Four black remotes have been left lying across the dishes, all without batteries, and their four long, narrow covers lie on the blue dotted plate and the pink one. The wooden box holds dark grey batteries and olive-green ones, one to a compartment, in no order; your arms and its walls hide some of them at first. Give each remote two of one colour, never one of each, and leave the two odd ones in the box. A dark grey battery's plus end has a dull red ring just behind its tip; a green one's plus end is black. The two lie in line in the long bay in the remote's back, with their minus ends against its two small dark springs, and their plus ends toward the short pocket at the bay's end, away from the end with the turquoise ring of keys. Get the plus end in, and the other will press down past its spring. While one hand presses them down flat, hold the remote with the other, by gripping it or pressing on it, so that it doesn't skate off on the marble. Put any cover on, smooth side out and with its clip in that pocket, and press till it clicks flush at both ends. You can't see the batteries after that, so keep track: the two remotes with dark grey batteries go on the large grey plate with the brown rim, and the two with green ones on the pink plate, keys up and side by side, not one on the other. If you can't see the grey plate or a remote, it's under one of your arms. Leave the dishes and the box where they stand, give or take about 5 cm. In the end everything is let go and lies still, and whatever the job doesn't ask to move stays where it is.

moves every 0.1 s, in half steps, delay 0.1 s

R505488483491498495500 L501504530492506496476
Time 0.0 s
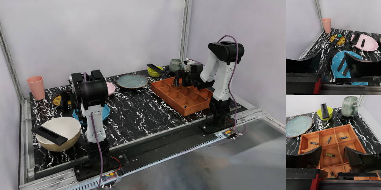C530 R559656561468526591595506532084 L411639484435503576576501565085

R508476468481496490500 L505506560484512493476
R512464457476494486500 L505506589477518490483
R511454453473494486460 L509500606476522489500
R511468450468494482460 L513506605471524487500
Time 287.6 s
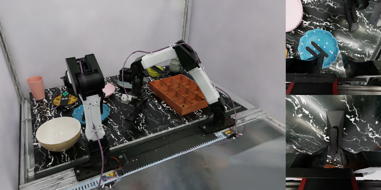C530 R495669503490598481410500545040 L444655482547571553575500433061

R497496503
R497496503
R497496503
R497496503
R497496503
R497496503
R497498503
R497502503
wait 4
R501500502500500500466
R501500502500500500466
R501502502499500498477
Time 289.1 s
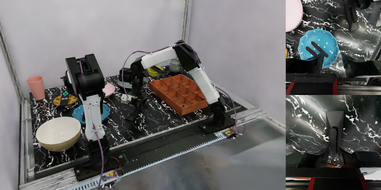C530 R494669503490598481410499545016 L444655482547571553575500434061

R501502502499500498491
R501500502499500498491
R503500500500500500491
hold
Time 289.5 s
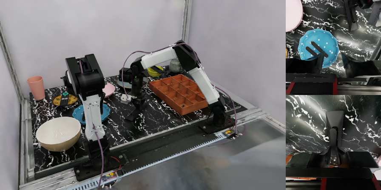C530 R494669503490598481410499545016 L444655482547571553575500434061

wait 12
R495492497501500502490
R483484495501498504490
R485484497
R485484497
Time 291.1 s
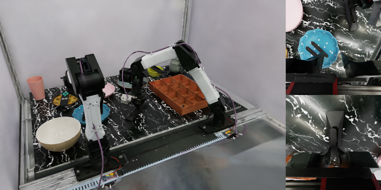C530 R494669503489598481410499544016 L444655482547571553575500434061

R483484498502498506490
R483484498502498506490
R483484498502498506490
R483484498502498506490
R483486498502498506490
R483486498502498506490
R487486500
R491490502
R498494504
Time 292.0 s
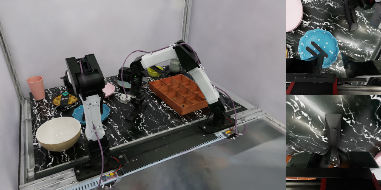C530 R492667503488598482410497544016 L444655482547571553575500434061

R500496503
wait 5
R503502503499502498490
R503506503
R503506503
R501506502
R501506502
R501506502
R503506503
R501506502
R502506499
R502506499
R502506499
R502506499
R502506499
R502506499
R502506499
R503510500499502496490
R506514501499504496490
R504514502
R504514502
R504514502
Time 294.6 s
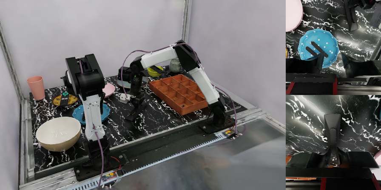C530 R492667503487598482410497544016 L444655482547571553575500434061

R506514501
R506514501
R506514501
R506512501
R506510501
R504504502
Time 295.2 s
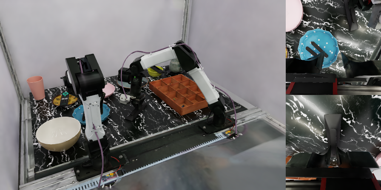C530 R492668503489598482411498545016 L444655482547571553575500434061

hold
hold
R501502502499500498522
R502502499500500500522
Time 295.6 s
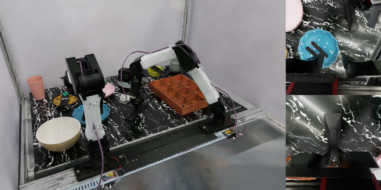C530 R493669503489598482411498545027 L444655482547571553575500434061

R502502499500500500519
hold
hold
hold
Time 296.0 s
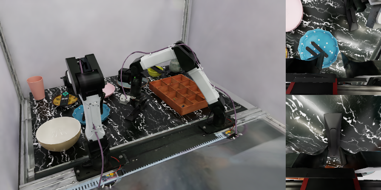C530 R493669503489598481411499545037 L444655482547571553575500434061

hold
R497480500501500504500
R493462501503500510500
R488448502504500512500
R487434503505498516500
R487438503505498516500
R487446503504498515500
R496462508505498506469
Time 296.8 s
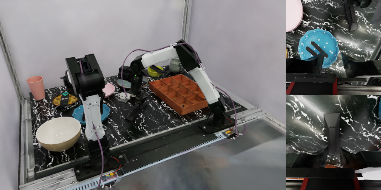C530 R492665503485597483411494545033 L444655482547571553575500434061

R504476512504498499469
R509480518505498496479
R513482526505498493500
R511484530507498492500
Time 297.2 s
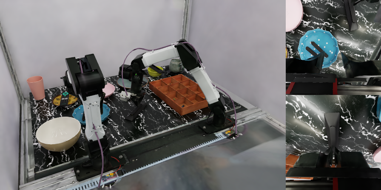C530 R493664504487598483411496546003 L444655482547571553575500434061

R511488530508498491500
R509494524507496489500
R508506516505496491500
R504510512503494495500
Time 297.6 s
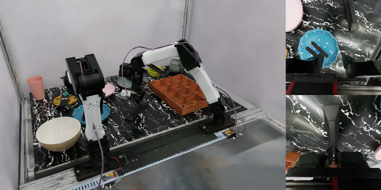C530 R494664507490598485412498547003 L444655482547571553575500434061

R503512510503496497500
R502510509503496497500
R502510509
R503510507503496497500
R503510507502496496500
R505510506502496496500
R505510506502496496500
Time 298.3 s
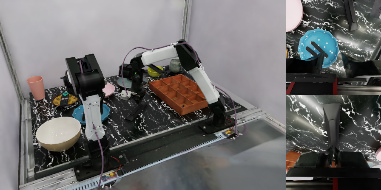C530 R495664507490598485411499546003 L444655482547571553575500434061

R503506507
R501502507
R499500506
hold
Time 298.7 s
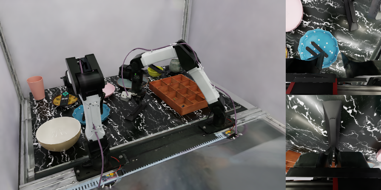C530 R495666508492599485411499545003 L444655482547571553575500434061

hold
R497496500
R497496500
R497496500
R497496500
R497496500
R497496500
R497496500
R500500500
R500504500
R503510500500500497500
R503514500
R504518499499500496500
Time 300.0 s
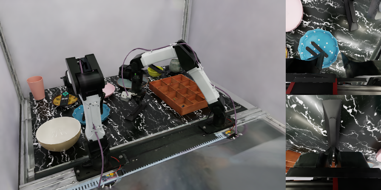C530 R495666508492599485411500545003 L444655482547570553575500434061

R504518499
R512532496498500491500
R518546493494500487500
R531570488492500478500
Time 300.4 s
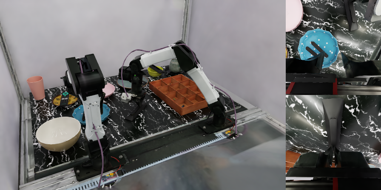C530 R495668508494599485411502545003 L444655482547570553575500434061

R543592483489500473500
R545594482489500470500
R550604480488500469500
R550602480489500470500
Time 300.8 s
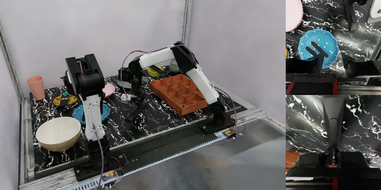C530 R495669508496599484411504545003 L444655482547570553575500434061

R552602478489500470500
R539572484492500481500
R525542490496500488500
R518526493498500494500
R512512496499500498500
R512514496
R512514496
R512514496
R512516496
R512516496
R512516496
R512516496
R512516496
R512516496
R512516496
R512516496
R512516496
R512516496
R506508498
R500500500500500500500
R493468503503500507500
R482436507507500518500
R484438505507500518500
R485442504505500516500
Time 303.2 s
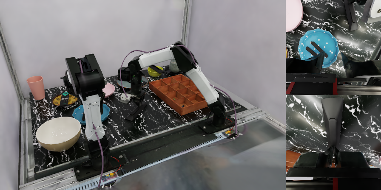C530 R495667508495599485411502545003 L444655482547570553575500434061

R478452476504500512500
R468464448502500509500
R463472429502500506500
R464478418
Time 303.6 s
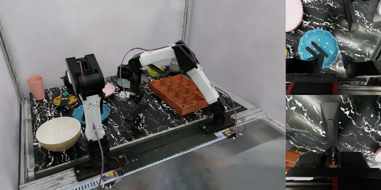C530 R491664505491599486410498544003 L444655482547570553575500434061

R472486425
R482492443499506498500
R486496457499508498500
R488498466500508497500
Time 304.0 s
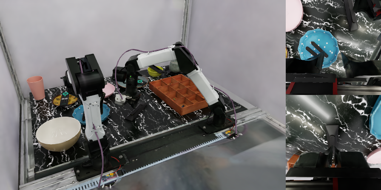C530 R486662495490598486410497543003 L444655482547570553575500434061

R494504467499506496500
R496504467
R498502476
R500506482
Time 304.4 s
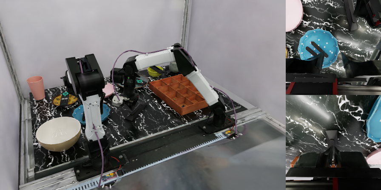C530 R485663492491599486410498544003 L444655482547570553575500434061

R503510487
R501516489
R501518489
R504518489
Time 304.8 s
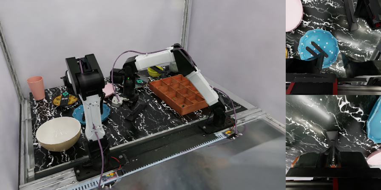C530 R485663492491599486411498545003 L444655482547570553575500434061

R504516489
R504516489
R506516488
R506516488
R505514491
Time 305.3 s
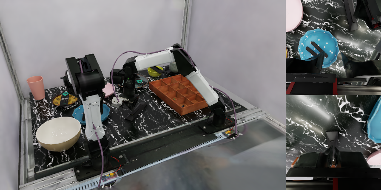C530 R486664491491599486411499545003 L444655482547570553575500434061

R502508493
hold
hold
hold
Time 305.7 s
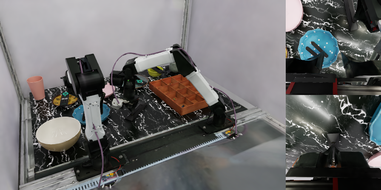C530 R486665490491599486411499545003 L444655482547570553575500434061

hold
R503506500500498497500
R504512499499498496500
R506516501
R504514499499498496500
R504512499499498496500
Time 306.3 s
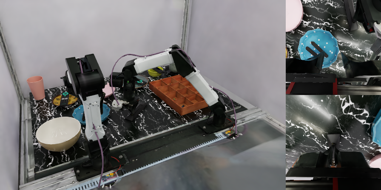C530 R486667490494599486411501546003 L444655482547570553575500434061

R503512500
R512530498498498491500
R520546496497498484500
R532572495495498478500
R543594493493500469500
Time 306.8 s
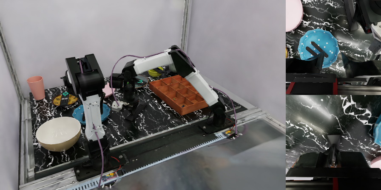C530 R486669490495599486411502545003 L444655482547570553575500434061

R545598492493500469500
R551606490492500465500
R551604490491500466500
R552604491492500468500
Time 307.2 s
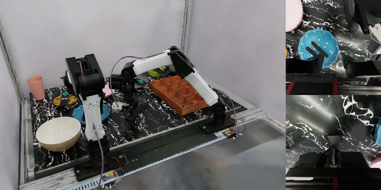C530 R486669490496599487411502545003 L444655482547570553575500434061

R538574493492500478500
R525544495494500487500
R516528497495500491500
R512514498495500497500
R512516498
R512516498496500495500
R512516498496500495500
R512518498496500495500
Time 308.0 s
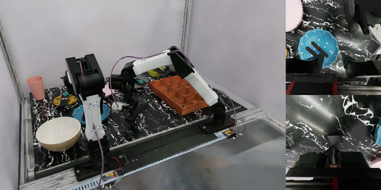C530 R486669490496599487411502545003 L444655482547570553575500434061

R512518498496500495500
R512518498496500495500
R512516498496500495500
R512516498496500495500
R512518498496500495500
R512518498496500495500
R512518498496500495500
R512516498496500495500
R512518498496500495500
R504508499497500497500 L498494504500494487500
R500500500500500500500 L495488507497486474500
R498486501 L493482511496478460500
R496472501 L497478513495474453500
R494458502 L503474510494474448500
R488442502 L506472511493474447500
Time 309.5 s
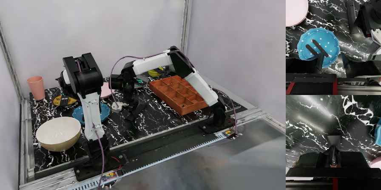C530 R485667490495599487411502545003 L442653483552562558582483445061

R509444526495500507540 L506472513494476448500
R530452550489500512540 L506472513495476450500
R543464556486498511540 L509476511497482458500
R527456545489498514520 L504472515499480457506
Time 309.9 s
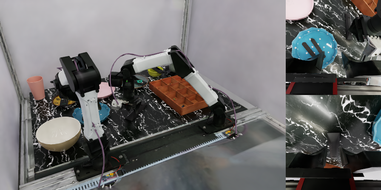C530 R490667494498599484412506547046 L441651484557555562582466455061

R495446522494496521515 L500472516499478454506
R483452498495492519505 L498474517498476450500
R484460487495492517500 L497474515497474448500
R488462489496492514500 L501476514497474446500
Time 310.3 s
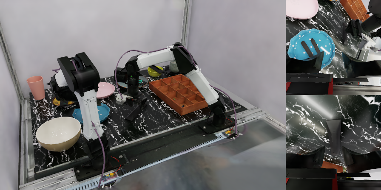C530 R491665499495598483412504548061 L439647487558543569578448467067

R490460490497494513500 L503478510496474444500
R489460493497494513500 L500480510496474444500
R492470496499496508500 L497476513497476446500
R496488498 L496472514497476446500
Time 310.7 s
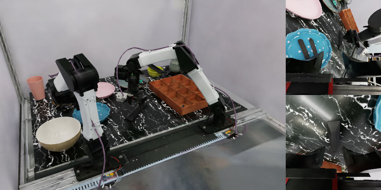C530 R490660498489598482411499546061 L439646488557533575569431479067

L496470514498476447500
R500506500 L493470513498474447500
R500506500 L491466515499474452500
R498506501 L488462517501474453500
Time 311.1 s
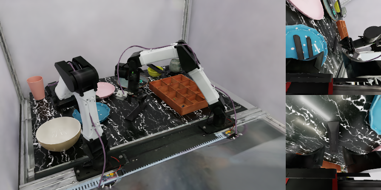C530 R490660498489598481411498545061 L438645489553523582551414491067

R498506501 L485458517502474455500
R498506501 L485462517501474453500
R498506501 L486466514501472453500
R497504503 L483466514499470454500
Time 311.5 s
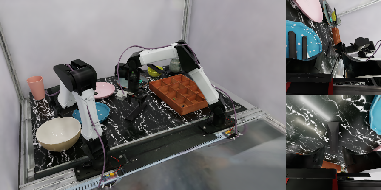C530 R490660497489598481411498545061 L437641491548513587530405498067

R498504501 L481466515499468457500
R498506501 L480468514502474470500
R501508502 L480470514502472470500
R501508502 L482474512501470466500
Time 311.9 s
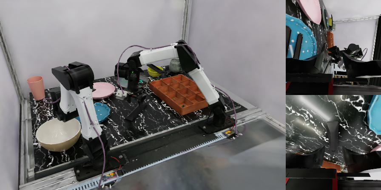C530 R489659498488598482411498545061 L436638492540507591512401503067

R501506502 L486482509500474472500
L488486507500480482500
L488488507504486492500
L491492505504490499500
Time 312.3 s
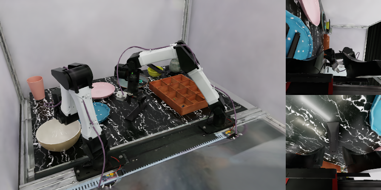C530 R490661497489598481411499545061 L434636493534505594499400505067

L495494504503490500500
L495498504504492502500
L497498503503492500500
hold
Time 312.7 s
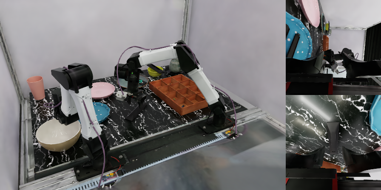C530 R489660498489598481411499545061 L433636493531504595499400504067

hold
hold
hold
L504502499
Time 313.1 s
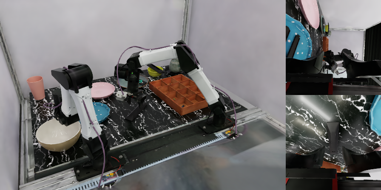C530 R489660498489598481411499545061 L433635493529503596499400503067

L504502499
L504502499
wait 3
R503520503
R503538507
R505544509499502498500
R508554507
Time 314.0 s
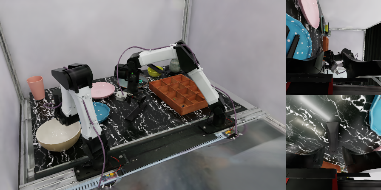C530 R489662498489598482411498545061 L433636493529503596499400504067

R508554507
R508552504
R510550502
R508546504
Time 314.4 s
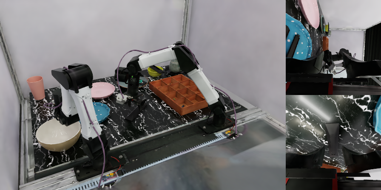C530 R489666498489598482411498545061 L433636493529503596499400504067

R510544502
R510544502
R511544501
R514542501
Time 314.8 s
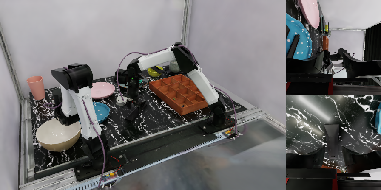C530 R489669498488598482411498545061 L433636493529503596499400504067

R516540500498500494500
R517534502498500494500
R514530501498500494500
R516528500498500494500
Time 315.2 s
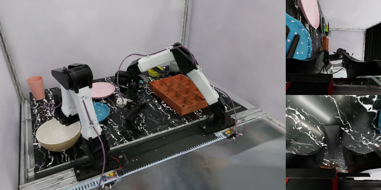C530 R489670498488598482411498545061 L433636493529503596499400504067

R516528500498500494500
R516526500498500494500
R514522501
R508514501
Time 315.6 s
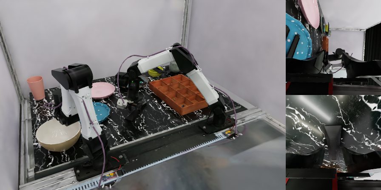C530 R490673498491598481411500545061 L433636493529503595498400504067

R503506503
R503506503
R503506503
R503506503
R503506503
R503506503
R503506503
R503506503
R503506503
R503506503
R501504502
R500500500
R500500500499500498466
R500500500499500498466
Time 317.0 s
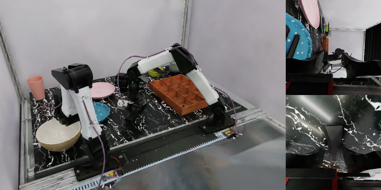C530 R490673498490598482411499545052 L433636493529503595498400504067

R502500499499500498476
R503500497499500498485
R502500496499500498485
R503500497499500498485
R500486497
R499472498
R496444498
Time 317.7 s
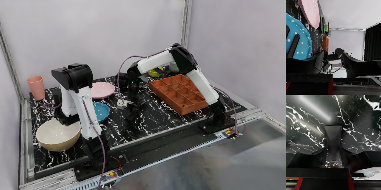C530 R490673498490598482411499545044 L433636493529503595498400504067

R494414499
R494394499
R497386497
R504400502491508502490
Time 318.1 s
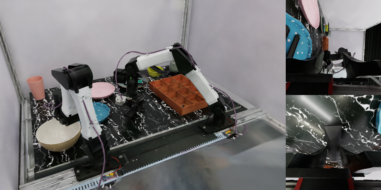C530 R488665499491598481411501545044 L433636493529503595498400504067

R505406506481516502490
R499418508471526506490
R499440506463532502490
R503460497456536500490
